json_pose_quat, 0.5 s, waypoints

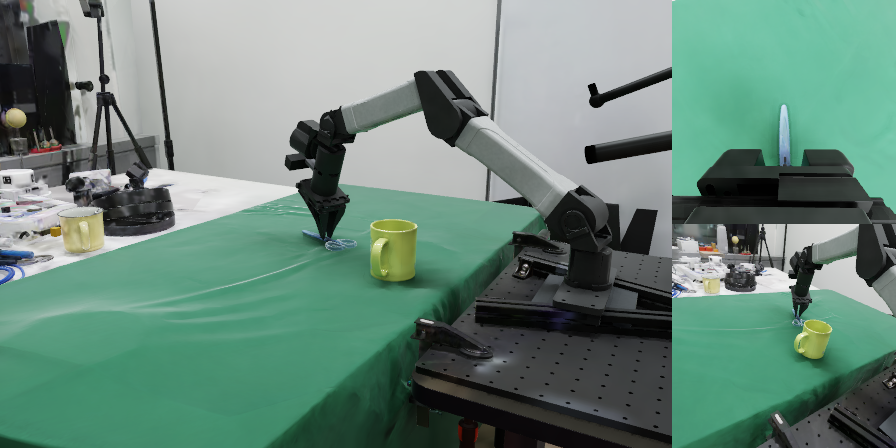R 541 -101 25, 35 -22 -91, -45 -89 4, 12. Camera -94 948 383, 49 -83 -26, -86 -50 0
{"arm": {"position": [0.541, -0.101, 0.025], "rotation": [0.070, 0.951, -0.224, 0.201], "gripper": 0.012}}

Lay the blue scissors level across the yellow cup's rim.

{"arm": {"position": [0.457, -0.055, 0.163], "rotation": [0.134, 0.851, -0.453, 0.230], "gripper": 0.000}}
